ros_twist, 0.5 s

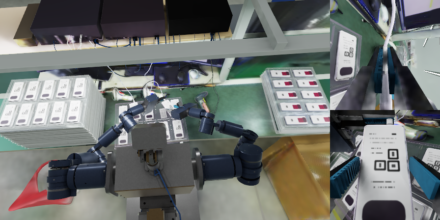R 453 -106 136, 53 62 -58, 53 -78 -34, 62. L 532 -55 135, 55 -77 -34, 6 -37 93, 6. Camera -197 -49 1278, 49 -1 -87, -6 -100 -2

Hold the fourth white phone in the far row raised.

right_twist: {linear: {x: 0.000, y: 0.000, z: 0.000}, angular: {x: 0.00, y: 0.00, z: 0.00}}
right_gripper: {position: 0.046}
left_twist: {linear: {x: -0.008, y: -0.004, z: -0.004}, angular: {x: 0.00, y: 0.00, z: 0.00}}
left_gripper: {position: 0.000}
